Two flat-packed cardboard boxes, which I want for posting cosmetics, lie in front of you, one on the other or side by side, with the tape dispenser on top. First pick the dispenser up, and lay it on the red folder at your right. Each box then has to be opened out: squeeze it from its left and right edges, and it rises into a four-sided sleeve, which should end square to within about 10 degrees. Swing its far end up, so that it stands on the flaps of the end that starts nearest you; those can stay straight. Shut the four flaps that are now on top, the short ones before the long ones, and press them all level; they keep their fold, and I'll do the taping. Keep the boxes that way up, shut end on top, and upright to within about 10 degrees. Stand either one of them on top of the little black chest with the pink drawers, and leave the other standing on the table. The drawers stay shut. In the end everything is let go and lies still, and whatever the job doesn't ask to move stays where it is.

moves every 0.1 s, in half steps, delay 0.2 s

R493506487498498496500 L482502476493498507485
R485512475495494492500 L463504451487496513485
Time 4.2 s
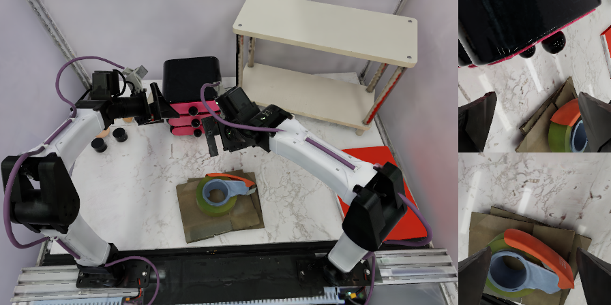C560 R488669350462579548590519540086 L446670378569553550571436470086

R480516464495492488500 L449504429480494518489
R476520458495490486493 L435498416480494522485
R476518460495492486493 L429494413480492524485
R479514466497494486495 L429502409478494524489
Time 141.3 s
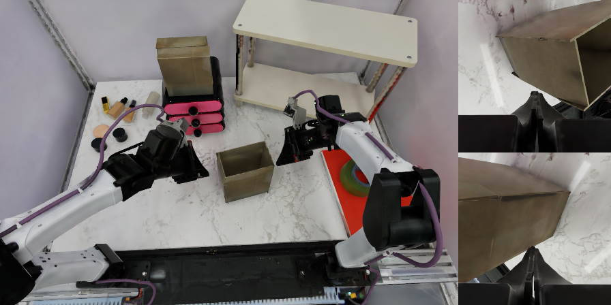C560 R527684345429569517567558547000 L476673331553569549582444490000

hold
hold
hold
hold
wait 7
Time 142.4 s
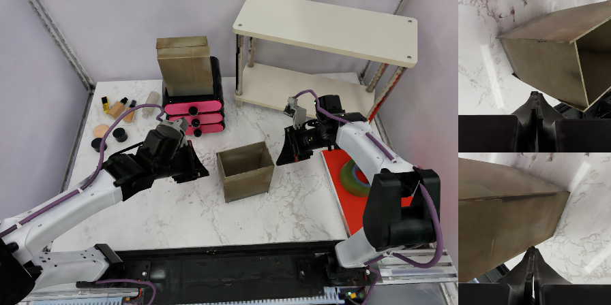C560 R527683345429568518567557547000 L476673332553569549582444490000

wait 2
R484498500 L513496505
R468496499 L523490512
R457496496 L536486517
R455496494 L546482520502500498500
R469498495498502500500 L550488513
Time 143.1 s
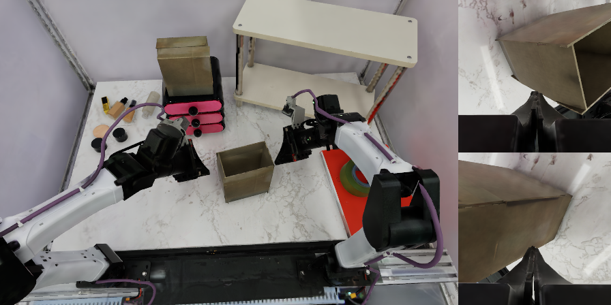C560 R524683345429568518566557548000 L477672333553569550582444490000

R481502496496502500500 L551492511
R494508497496504498500 L547498511
R498510496496502498500 L545502512498500498500
R500510496 L541514510498500500500
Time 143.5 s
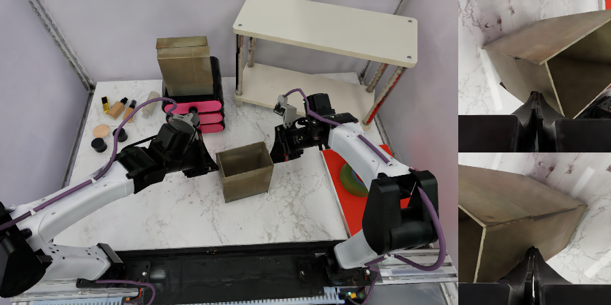C560 R519681345427566517564558550000 L484671335553569550582444490000

R500510496496502496500 L541520508498500500500
R502512498496502496500 L535534505496500504500
R504514500495504494500 L526544501495500507500
R506514499497504494500 L520546500495500507500
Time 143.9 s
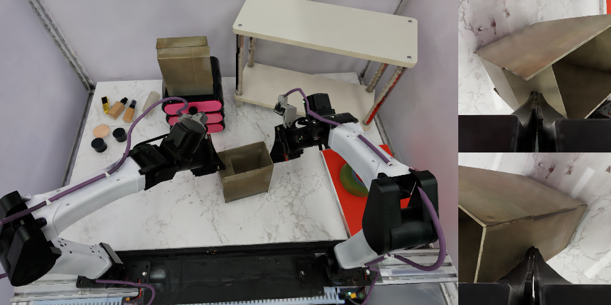C560 R519681345427566517565558549000 L488674337552570549583445491000

R506514501497504494500 L512546497495500507500
R506514499497502494500 L505540493495500509500
R506516499497502494500 L499540490493500509500
R508514499497502494500 L495524488493500509500
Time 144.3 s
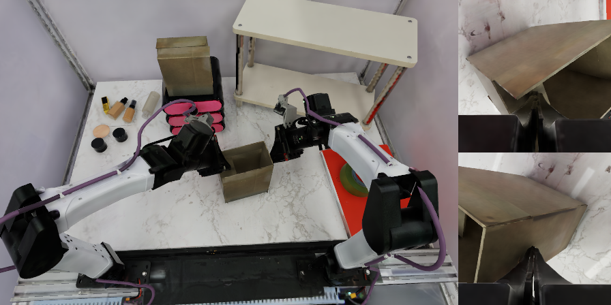C560 R519681345427566518565558549000 L492676338552569550583444491000

R508514499497502494500 L495510488495500509500
R510514501497502494500 L493480491496500504500
R514512501 L493450493498500502500
R512510501 L495450492
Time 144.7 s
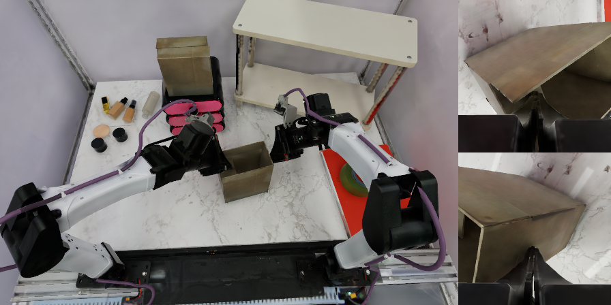C560 R519681345428567518565558549000 L492676338552569550583444491000

R530504503 L475448486
R549500509 L449460475500502500500
R555482511 L424486467
R545464510 L408510467
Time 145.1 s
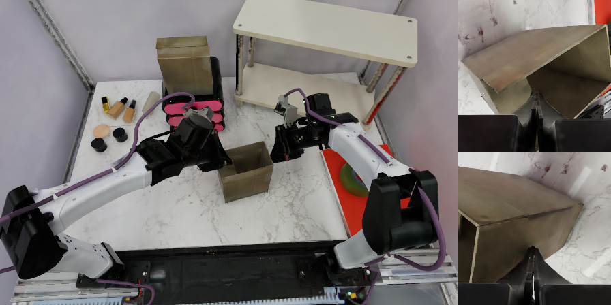C560 R521681345429568519567557548000 L492669339553568551582443490000

R524464498496494502500 L420536466493504507500
R509466487494492503500 L441560470491508509500
R502472484490494503500 L463566474493510509500
R500472484490494505500 L472570477495510507500
